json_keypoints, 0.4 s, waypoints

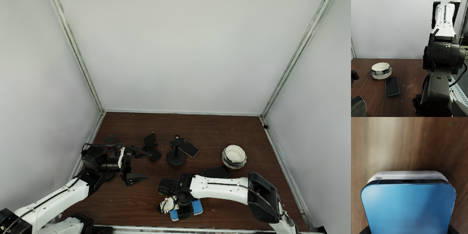R 117 8 29, -1 -1 -100, 97 26 -1, 71. L 194 155 269, 1 -100 -1, -100 -1 2, 88. Camera -124 49 876, 69 0 -72, 3 -100 2
{"right": {"points": [118.6, 8.7, 149.2, 73.6, -4.1, 29.7, 161.2, 19.6, 28.7]}, "left": {"points": [191.8, 274.8, 270.1, 139.6, 154.0, 270.2, 247.5, 155.6, 268.3]}}

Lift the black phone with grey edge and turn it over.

{"right": {"points": [118.6, 7.3, 144.0, 64.7, -8.7, 24.8, 169.5, 20.5, 23.2]}, "left": {"points": [191.8, 274.8, 269.9, 139.2, 154.0, 270.0, 248.0, 155.6, 268.2]}}
